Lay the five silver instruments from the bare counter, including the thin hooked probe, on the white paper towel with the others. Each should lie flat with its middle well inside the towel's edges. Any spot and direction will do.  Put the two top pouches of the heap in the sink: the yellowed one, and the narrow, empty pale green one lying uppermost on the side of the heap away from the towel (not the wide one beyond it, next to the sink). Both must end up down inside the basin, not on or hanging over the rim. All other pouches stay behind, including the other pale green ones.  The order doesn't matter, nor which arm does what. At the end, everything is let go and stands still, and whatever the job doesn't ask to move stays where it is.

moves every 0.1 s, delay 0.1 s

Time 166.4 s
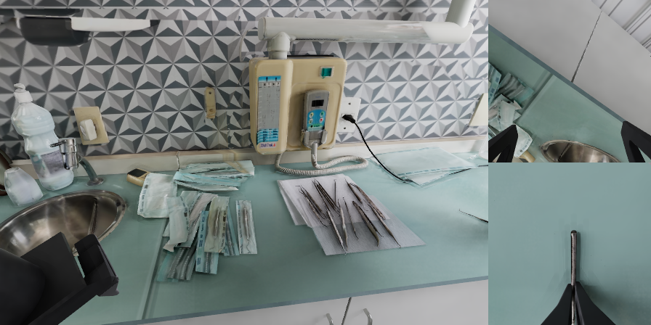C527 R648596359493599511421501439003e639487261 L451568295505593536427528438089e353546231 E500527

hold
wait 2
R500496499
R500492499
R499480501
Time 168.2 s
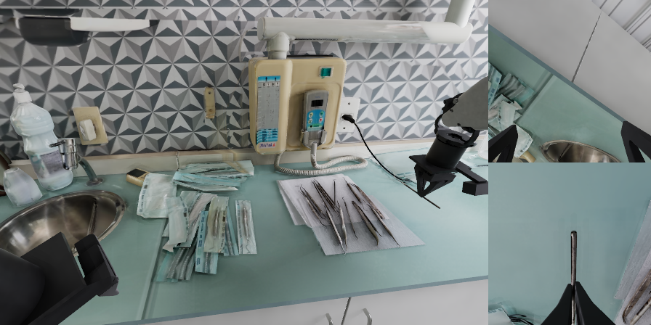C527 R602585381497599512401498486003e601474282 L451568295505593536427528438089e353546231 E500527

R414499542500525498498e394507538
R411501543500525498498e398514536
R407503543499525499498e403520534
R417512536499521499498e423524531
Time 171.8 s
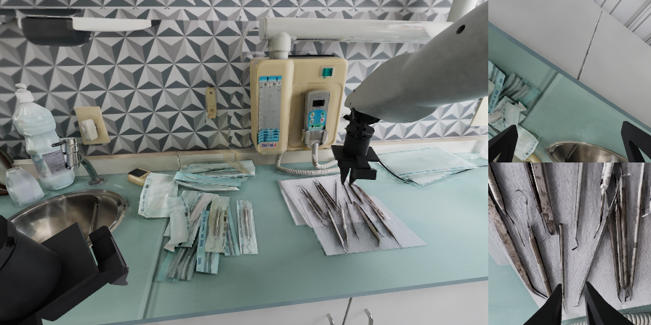C527 R568583393502599511401501514022e581477291 L452569302506594533422525443089e355538235 E500527

R500457456501500500508 L511511552491514505490
R498458457501500500510e515465454 L513515563489517505488e531431550
R498459459501500500507e518470455 L514515566489517505494e536436554
R500475477 L513514558490515505500e535447551
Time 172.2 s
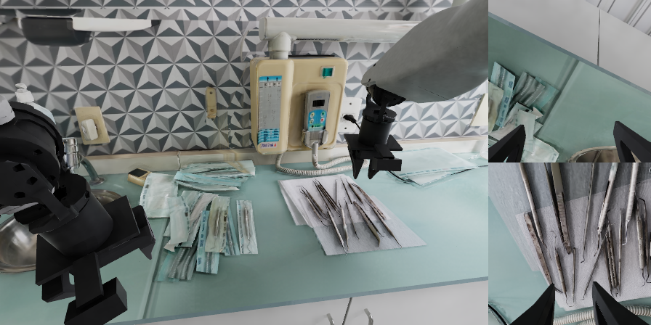C527 R567568376503599511401501513034e583465278 L455572317506597524413517453072e361522246 E500527

R502482484501501501505 L514515561489516505494e539453556
R501493491 L513515552490514504493e536464551
R500490485e514495487 L515516562489516505500e544467560
R500488488e518496487 L516518567489517505495e550471565
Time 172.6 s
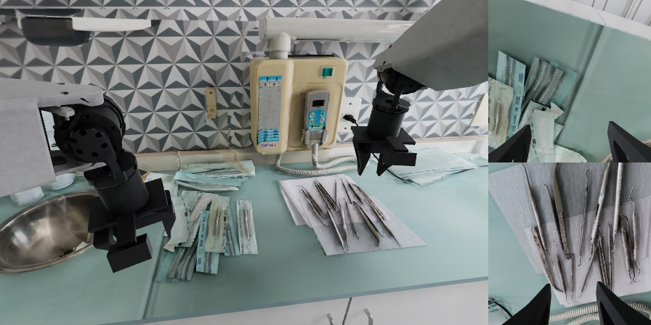C527 R568564371504599511401503514038e587461270 L458575334505599514406509466066e371510260 E500527

R500487491 L518519572489518505495e557475568
R501493496 L517524564489517505494e555481562
R501497498 L516528556490516505500e553487557
Re515504501 L512527539493511504500e541491542
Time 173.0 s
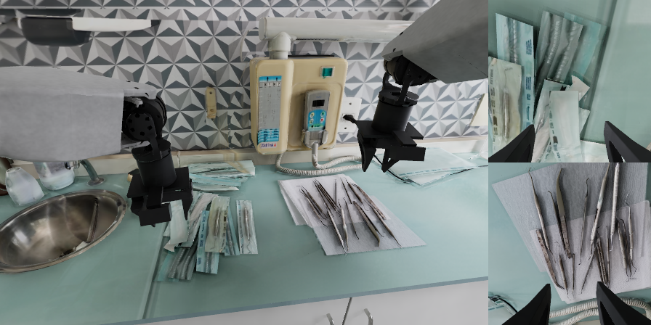C527 R567561368502599512401500514038e591460267 L462580353502600504402502482057e384503276 E500527

Re519506501 L508525523496506502500e528493526
L504514507
R505501500 L501502500
L499497502
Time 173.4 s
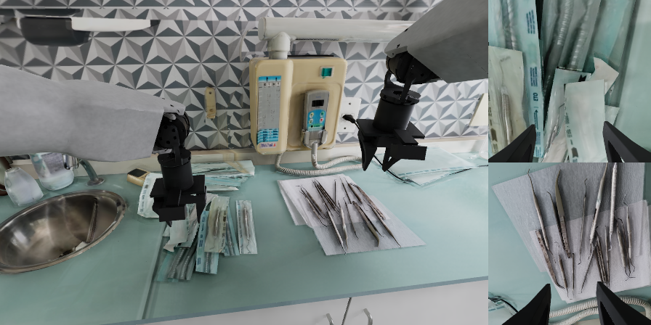C527 R568561368501599512401499515038e594461267 L465588358500600499401500487057e392501284 E500527

R498499500 L499498501
L499498501
L499498501
hold
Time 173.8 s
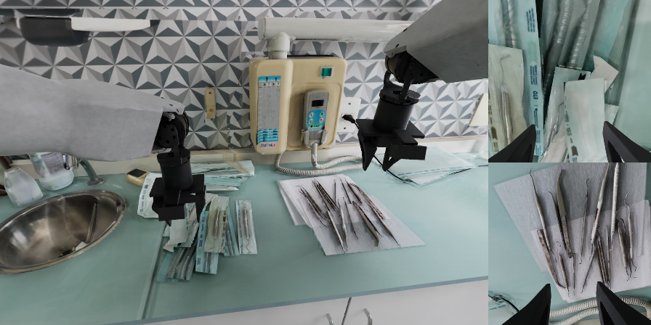C527 R567560368502599512401500515038e594461267 L464587358500600499401500487057e392501284 E500527

hold
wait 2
L496501500500501500500
L493503499500502500500
L492511498
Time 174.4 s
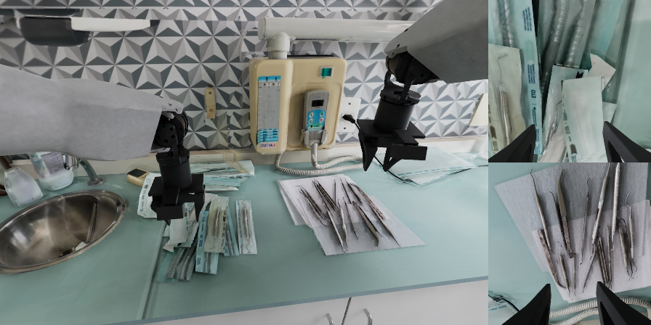C527 R568560368502599512401500515038e595461267 L463587359500600500401500489057e391501283 E500527

L493517498e502497500
L497517498e507492501
L498511498
L505502500
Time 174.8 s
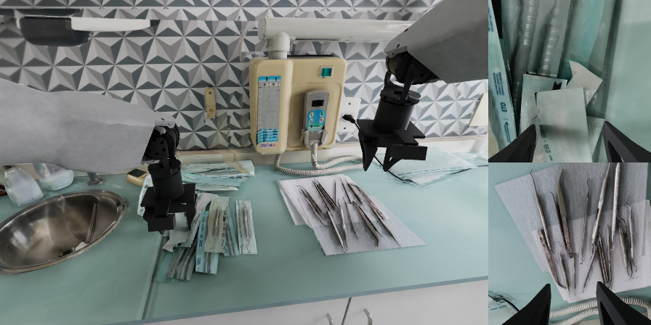C527 R567560368502599512401500515038e595461267 L460593358500600499401500488057e391501283 E500527

L503504500
L500505499499501500495e506494502
L500503499499501500495e506493501
L501501499500500501490
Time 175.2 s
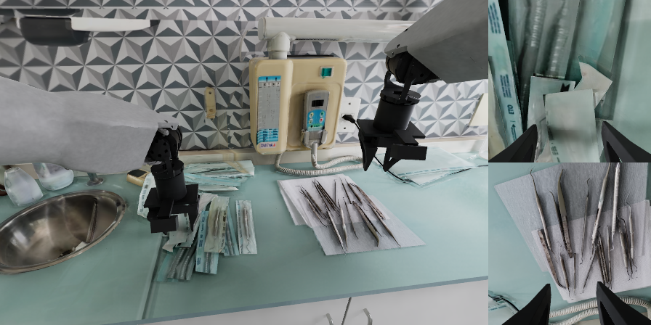C527 R567560368502599512401500515038e595461267 L460595358500600498401500489052e392500283 E500527

L503497501501500500490
L501499500500500500490
L500501500500500501490
L501501500500500501490
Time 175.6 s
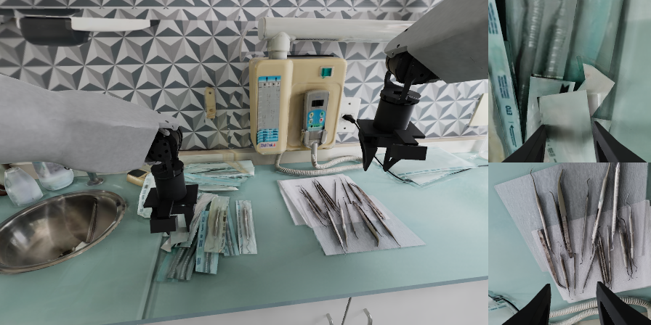C527 R567560368502599512401500515038e595461267 L461594358500600499401500489038e393499283 E500527

L501500499500500500491
L500500500500500500495
L499500500500500500495
L500500500500500500495
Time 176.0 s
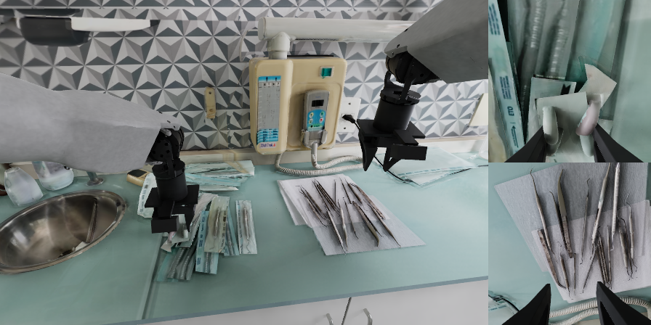C527 R567560368502599512401500515038e595461267 L461594358500600499401500489038e393499283 E500527

L500500500500500500505
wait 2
L500496500
L500493500
L500484501
L500476502
L499468506e507482492
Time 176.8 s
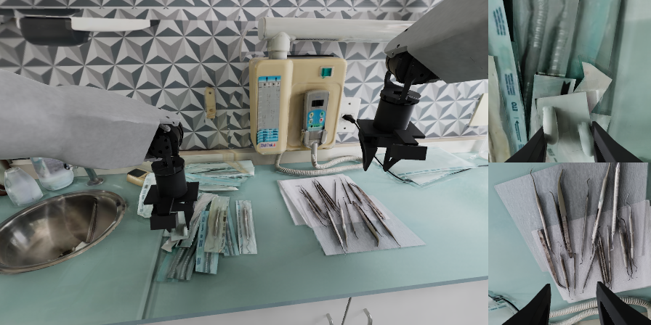C527 R567560368502599512401500515038e595461267 L461590358500600499401500489037e394497282 E500527

L500462509e508481492
L500457512
L500455513
L499460512
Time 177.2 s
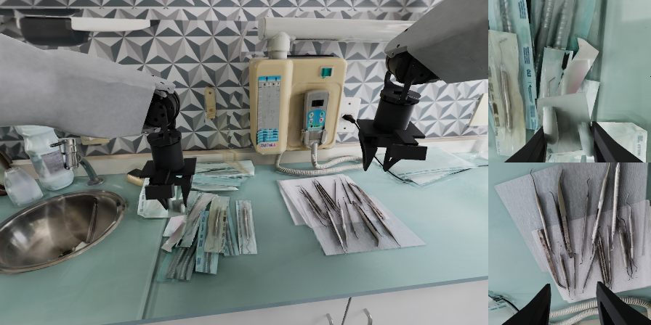C527 R567560368502599512401500515038e595461267 L460575362500600499401500489037e396491280 E500527

L500466510e502496499
L501478506e497504501
L502489503
L496500501
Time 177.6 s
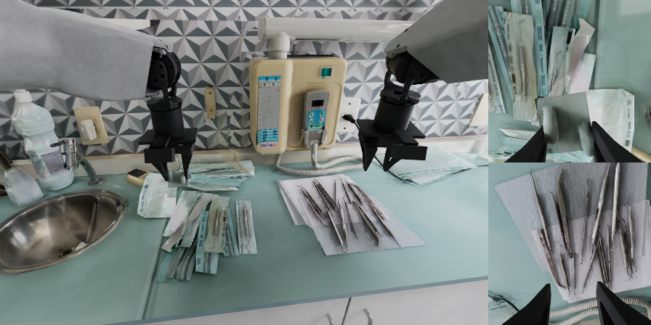C527 R567560368502599512401500515038e595461267 L461563365500600501400500490037e398489279 E500527

L498502500
hold
hold
hold
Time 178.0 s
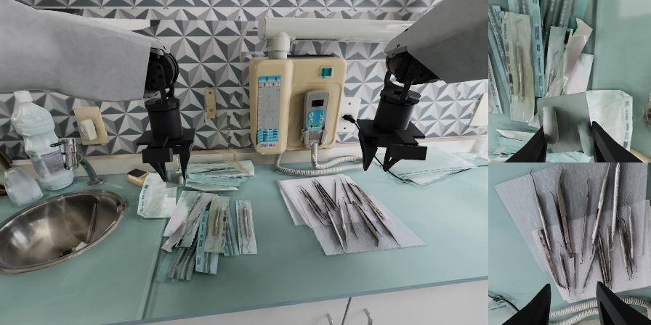C527 R567560368502599512401500515038e595461267 L461564365500600500401500490037e397489279 E500527

L495500500499499500500
L490500499499498500500
L477499499499495499500
L466499498499493499500e475517489
L452497497499490499500e466522483
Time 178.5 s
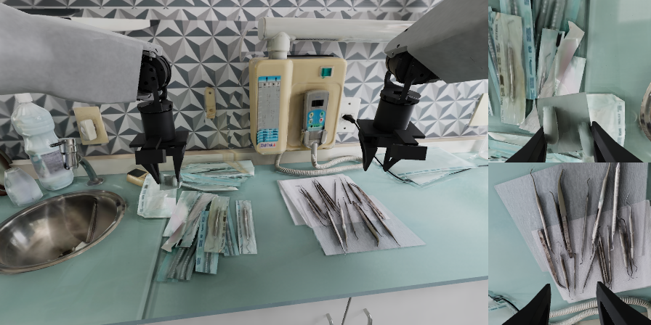C527 R568560368502599512401500515038e595461267 L453564364499600498401498485037e393492276 E500527

L444499497499488497500
L433502496498486498500
L431498496498485498500
L432493496499485498500
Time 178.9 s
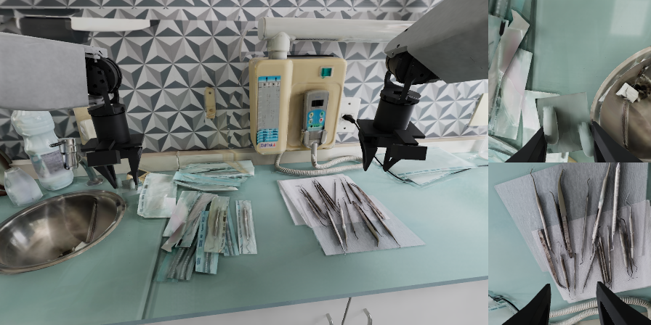C527 R567560368502599512401500515038e595461267 L428566362501600494405499467037e381499269 E500527

L433494496499486498500
L434499496499486498500
L433504496498485499500
L451527497497489498500
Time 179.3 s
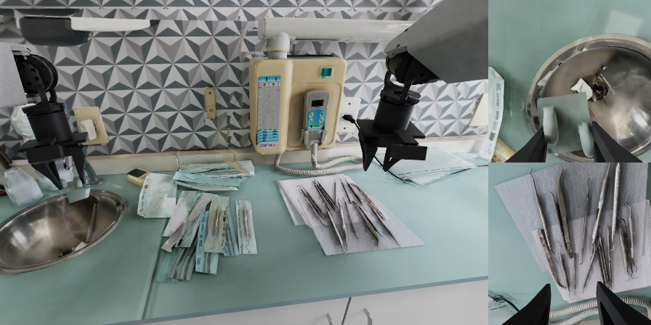C527 R567560368502599512401500515038e595461267 L401566361504600492414499449037e373506262 E500527

L469547498497494497500
L488559498496498497500
L495562497495499498500
L500550498497500498500
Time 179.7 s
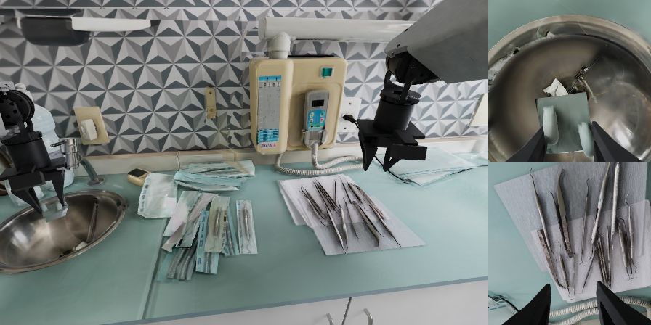C527 R567560368502599512401500515038e595461267 L392586360508599488417500444037e369514261 E500527

L500541499
L501536500
L500535500
L500536498
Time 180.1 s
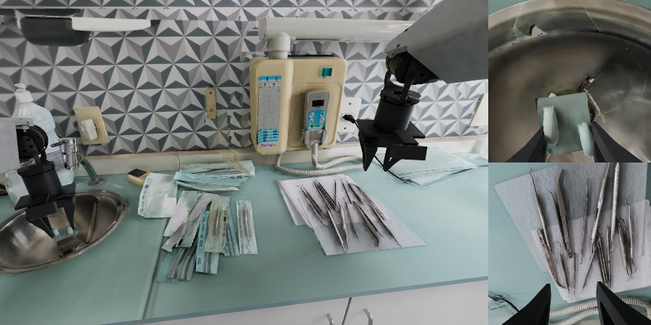C527 R567560368502599512401500515038e595461267 L393600361509599487417500445037e369519264 E500527

L500536497
L500526498
L501517499e504497506
L500507501e504493504
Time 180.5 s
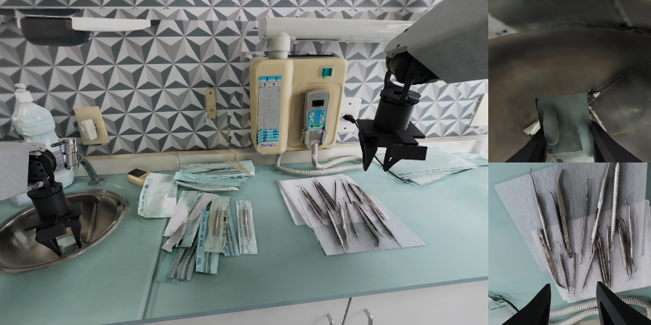C527 R568560368502599512401500515038e595461267 L393612359511598486417501444037e368523266 E500527

L499499502
L503494505
L501496502
L500498501
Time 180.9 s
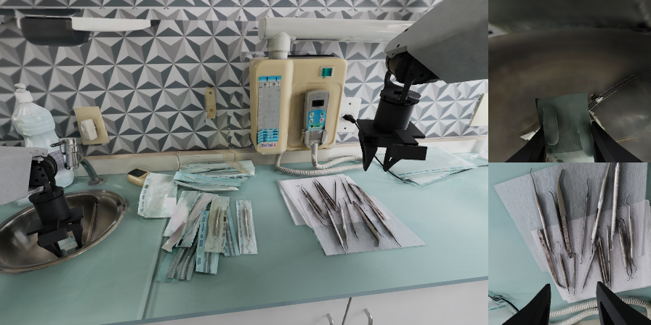C527 R567560368502599512401500515038e595461267 L393613360510599486417500444037e369522267 E500527

L500498501
hold
hold
L500500500500500500519
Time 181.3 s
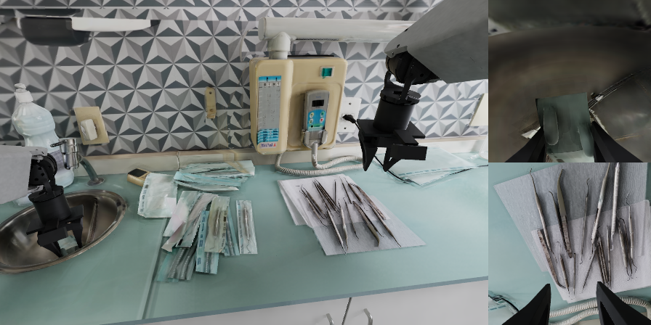C527 R567560368502599512401500515038e595461267 L393612360510599486417500444037e369522267 E500527

L500500500500500500519
L500500500500500500512
hold
hold
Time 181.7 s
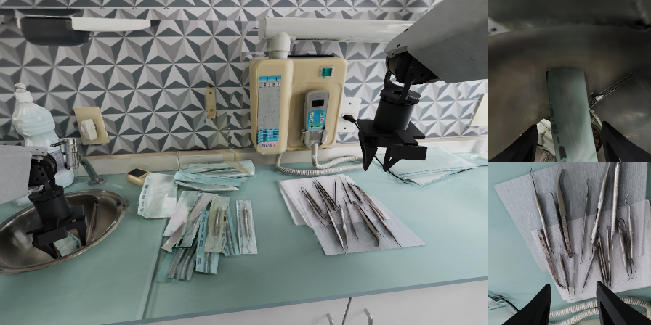C527 R567560368502599512401500515038e595461267 L393612360509599486417500444055e369522267 E500527

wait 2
L500495500
L500490500501500501500
L500478501503500502500
L501468501504500502500
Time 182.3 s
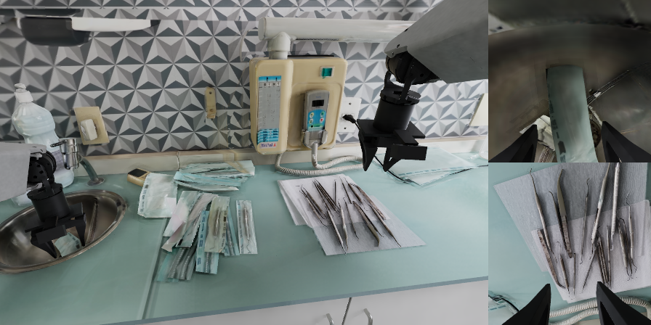C527 R567560368502599512401500515038e595461267 L393609360508599488417499444055e369520265 E500527

L501453502506500503500
L500443502507500504500
L511440504508502504500
L522442507508504503500
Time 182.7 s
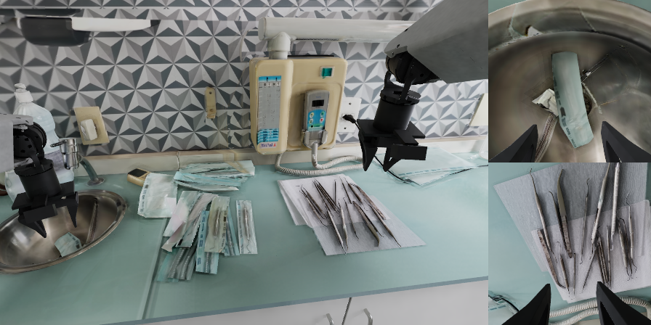C527 R567560368502599512401500515038e595461267 L393589361501600496416499445055e369514261 E500527

L545465511504509501500
L560487514501512500500
L569503514499514500500e525488535
L568509513498514501500e526492537
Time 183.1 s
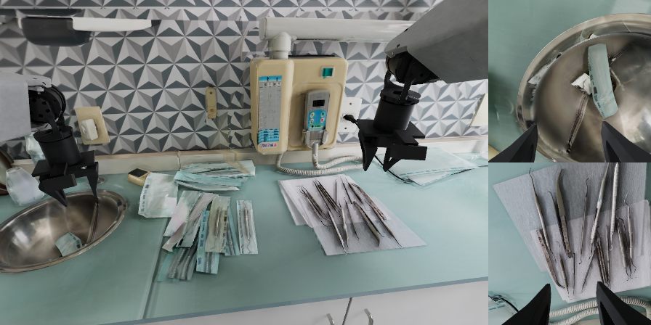C527 R567560368502599512401500515038e595461267 L414578367500600501409500458055e375507266 E500527

L565509514498513500500
L564509513498513501500
L565506515498514501500
L568503516499514500500
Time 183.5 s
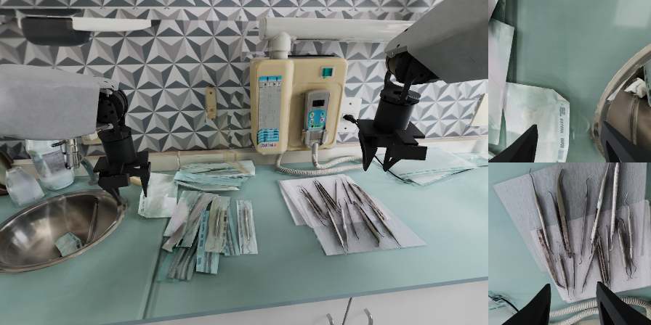C527 R567560368502599512401500515038e595461267 L439580372500600500403500476055e387503279 E500527

L567504516499513500500
L566506514499513501500
L562508513499512501500e548491532
L560508513499512500500e548492529
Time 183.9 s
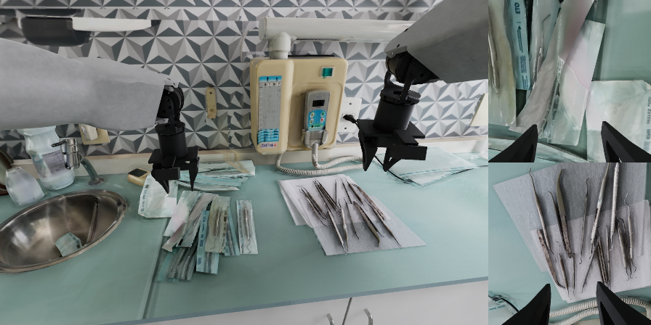C527 R567560368502599512401500515038e595461267 L465580378501600500400501493055e403500292 E500527

L548511511499510501500
L538516509500508501500
L520519503499505501500
L505518500e512498505
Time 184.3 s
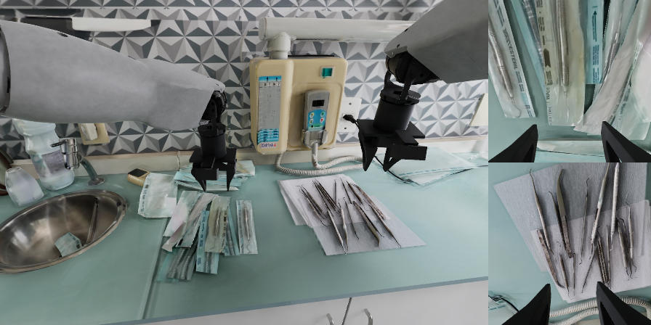C527 R568560368502599512401500515038e595461267 L482584382500600500400500505055e415499300 E500527

L499509501e508494500
hold
L505494501
L502497500
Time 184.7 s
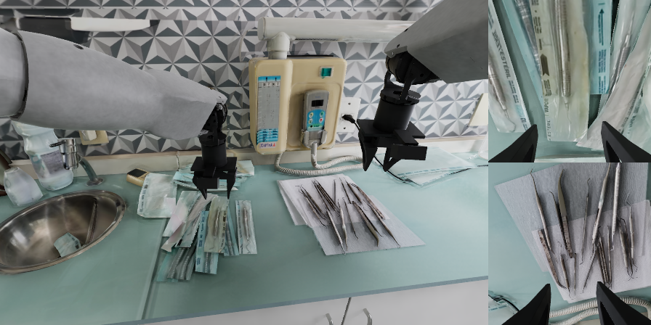C527 R567560368502599512401500515038e595461267 L481587382500600500400500504055e417500301 E500527

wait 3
L501504501
L501508503
L502515503500499500500
L502522502e511499505
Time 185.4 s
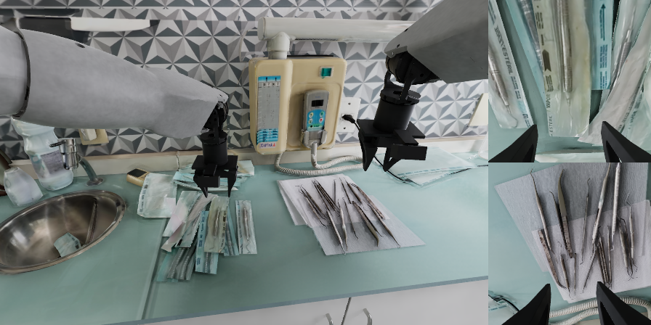C527 R567560368502599512401500515038e595461267 L480589383500600500400500504055e418500301 E500527

L502519501e513495503
L501511500
L506502501
L501504501e509493499
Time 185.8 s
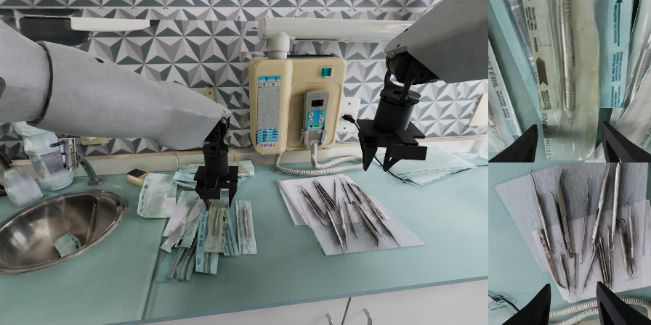C527 R567560368502599512401500515038e595461267 L482595383500600499400500504055e422500303 E500527

L500504500500500500495e508492499
L499500500501500502495
L503498500501500500490
L501499500500500500490
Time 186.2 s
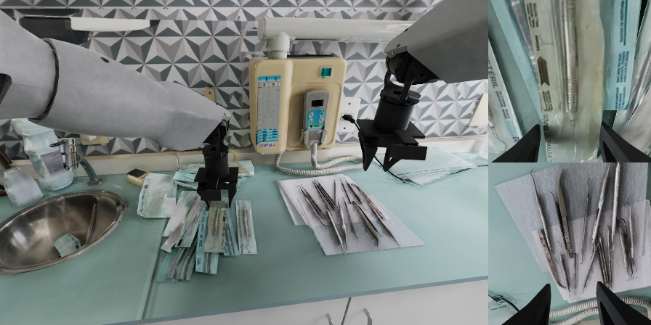C527 R567560368502599512401500515038e595461267 L481596383501600499400501503046e423498303 E500527

L500500500500500500490
L500500500500500500490
L500500500500500500495
L500500500500500500495
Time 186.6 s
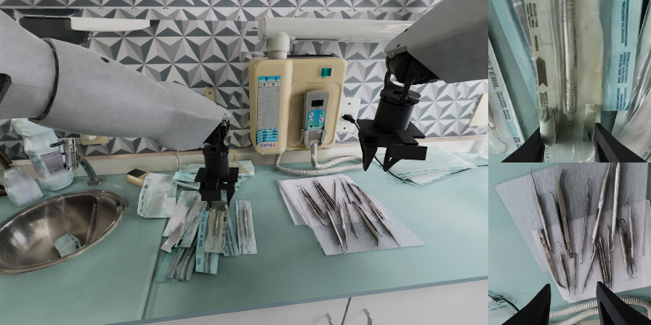C527 R567560368502599512401500515039e595461267 L481596383501600499400501503041e423498303 E500527

L500500500500500500495
L500500500500500500505
hold
hold
